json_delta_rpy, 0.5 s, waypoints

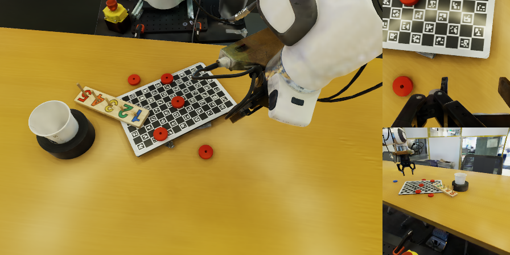R 616 230 69, -18 -23 -96, -56 82 -9, 64. Camera 894 95 543, -44 1 -90, 1 100 1

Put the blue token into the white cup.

{"arm": {"position": {"x": -43.1, "y": 129.0, "z": -39.1}, "rotation": {"roll": 14.1, "pitch": -10.4, "yaw": -15.1}}}
